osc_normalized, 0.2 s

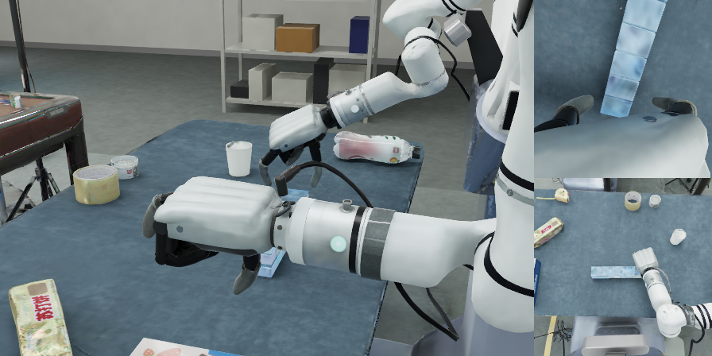R 358 -102 80, 1 2 -100, 96 28 1, 73, tips -1 84 136, -10 145 144, -16 84 81, -32 81 71, -50 77 73. L 335 384 179, 40 -53 -75, 89 3 45, 98, tips 14 72 137, 26 159 141, 29 87 84, 40 81 67, 53 86 53. Camera 107 864 474, 28 -89 -36, -96 -30 0

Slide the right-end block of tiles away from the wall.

[0.002, 0.034, 0.003, -0.026, 0.004, -0.009, -0.38, 0.000, 0.000, 0.000, 0.000, 0.000, 0.000, 0.000, 0.000, 0.000, 0.000, 0.000, 0.000, 0.000, 0.000, 0.000, 0.000, 0.000, 0.000, 0.000, 0.000, 0.000, -1.00, 0.000, 0.000, 0.000, 0.000, 0.000, 0.000, 0.000, 0.000, 0.000, 0.000, 0.000, 0.000, 0.000, 0.000, 0.000]
